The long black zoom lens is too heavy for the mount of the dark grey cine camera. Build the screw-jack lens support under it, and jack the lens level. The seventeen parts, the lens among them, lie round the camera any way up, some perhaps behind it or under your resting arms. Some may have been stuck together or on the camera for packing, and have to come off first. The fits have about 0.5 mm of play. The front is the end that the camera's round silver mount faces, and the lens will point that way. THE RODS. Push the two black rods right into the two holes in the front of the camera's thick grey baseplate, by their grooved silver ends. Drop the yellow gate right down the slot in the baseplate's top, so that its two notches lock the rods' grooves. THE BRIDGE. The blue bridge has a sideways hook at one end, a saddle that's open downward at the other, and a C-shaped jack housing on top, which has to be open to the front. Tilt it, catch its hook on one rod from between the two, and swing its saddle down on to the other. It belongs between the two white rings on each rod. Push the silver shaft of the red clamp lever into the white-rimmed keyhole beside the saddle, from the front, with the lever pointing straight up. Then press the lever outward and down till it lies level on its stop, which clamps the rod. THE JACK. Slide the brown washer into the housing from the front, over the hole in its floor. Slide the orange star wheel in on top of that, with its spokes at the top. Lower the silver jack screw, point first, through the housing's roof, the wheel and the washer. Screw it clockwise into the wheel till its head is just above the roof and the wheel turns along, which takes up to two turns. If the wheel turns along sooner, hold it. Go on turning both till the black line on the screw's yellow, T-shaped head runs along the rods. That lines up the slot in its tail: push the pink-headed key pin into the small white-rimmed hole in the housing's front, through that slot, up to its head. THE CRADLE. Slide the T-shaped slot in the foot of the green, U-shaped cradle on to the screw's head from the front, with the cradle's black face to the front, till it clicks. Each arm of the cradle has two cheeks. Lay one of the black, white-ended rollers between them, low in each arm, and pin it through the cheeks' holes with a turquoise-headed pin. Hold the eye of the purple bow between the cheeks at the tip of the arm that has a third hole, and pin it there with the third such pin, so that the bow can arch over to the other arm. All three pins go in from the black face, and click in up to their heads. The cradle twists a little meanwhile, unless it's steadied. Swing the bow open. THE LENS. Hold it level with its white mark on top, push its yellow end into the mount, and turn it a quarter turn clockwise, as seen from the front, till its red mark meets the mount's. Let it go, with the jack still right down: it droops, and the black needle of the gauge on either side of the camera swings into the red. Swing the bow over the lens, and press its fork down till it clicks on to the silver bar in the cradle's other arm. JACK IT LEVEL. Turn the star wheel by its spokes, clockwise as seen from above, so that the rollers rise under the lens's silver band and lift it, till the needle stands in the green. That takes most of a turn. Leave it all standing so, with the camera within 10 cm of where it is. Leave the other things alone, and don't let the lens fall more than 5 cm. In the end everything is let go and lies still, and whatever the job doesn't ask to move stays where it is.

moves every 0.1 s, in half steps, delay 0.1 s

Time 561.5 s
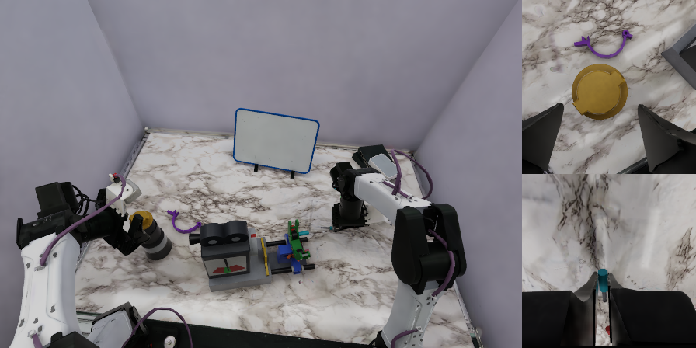C551 R567696352525597498492500400010 L425661337546563563581500441087

R500534492
R500534492
R499530491
R499524491
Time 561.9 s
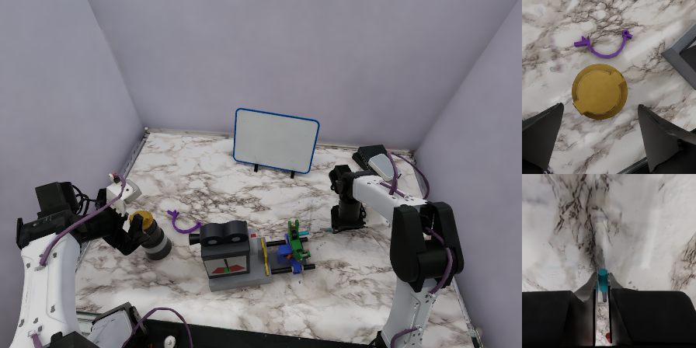C551 R567699353525597498492500400010 L425661337546563563581500441087

R499518489
R499516489
R502514488
R500514487
